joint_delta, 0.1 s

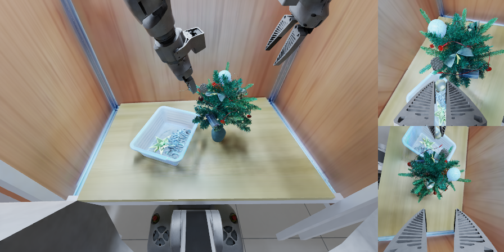R joints 88 -44 -155 -96 48 -11 62, 433 -267 480, 30 14 -94, 93 15 32, 67. L joints -75 21 144 -109 -119 30 -3, 422 16 357, 39 -28 -87, -85 -48 -22, 25. Base. Head 0 45. Camera -114 27 679, 71 0 -71, 0 -100 -1

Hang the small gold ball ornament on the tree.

R500502498501503500499501 L485472474512509516480493 B500500500 E500500
